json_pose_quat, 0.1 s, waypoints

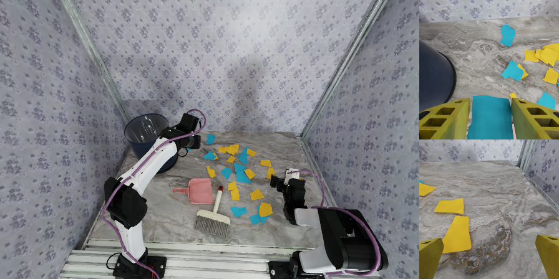R 375 -345 76, 90 -22 -38, -20 -98 7, 93. L 472 129 229, 63 -4 -77, -6 -100 0, 40. Camera -65 9 831, 68 4 -73, 4 -100 -2
{"right": {"position": [0.375, -0.345, 0.076], "rotation": [0.087, 0.829, -0.066, 0.548], "gripper": 0.093}, "left": {"position": [0.472, 0.129, 0.229], "rotation": [0.012, 0.941, -0.028, 0.337], "gripper": 0.040}}

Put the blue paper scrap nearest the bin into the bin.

{"right": {"position": [0.376, -0.345, 0.076]}, "left": {"position": [0.491, 0.150, 0.309], "rotation": [0.047, 0.907, -0.086, 0.411], "gripper": 0.036}}
